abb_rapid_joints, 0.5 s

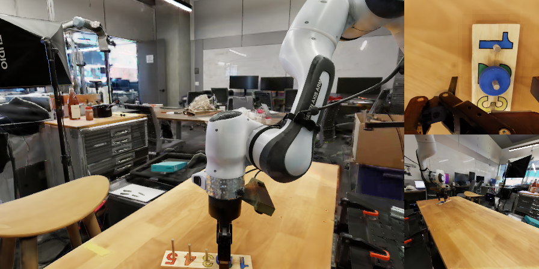R joints 19 35 16 -120 -21 153 25, 460 341 26, 0 0 -100, -44 90 0, 88. Camera 238 803 435, 51 -84 -21, -85 -52 0
MoveAbsJ [19.5,35.0,15.7,-119.7,-20.6,152.8,24.8], vmax, fine, tool0;
g_MoveTo 87.9;

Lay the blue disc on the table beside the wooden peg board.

MoveAbsJ [19.5,35.2,15.7,-119.6,-20.6,152.8,24.9], vmax, fine, tool0;
g_MoveTo 32.7;
